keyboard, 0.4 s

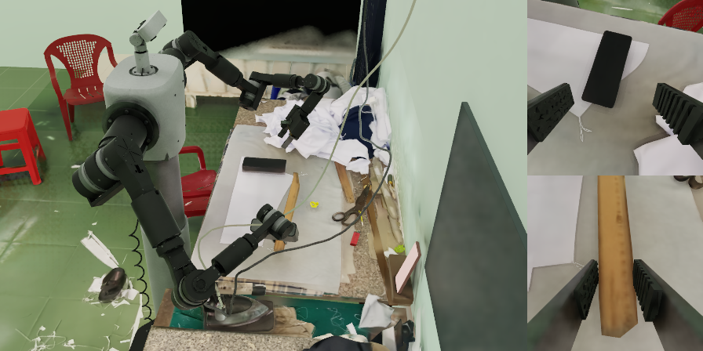R 56 1228 1409, 19 83 53, 97 -6 -25, 34. L 81 1167 1968, -55 83 -8, -14 0 99, 80. Camera 1297, 0 56 83, 100 0 0

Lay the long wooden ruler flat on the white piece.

R> a80 f28 w27 q1 x34
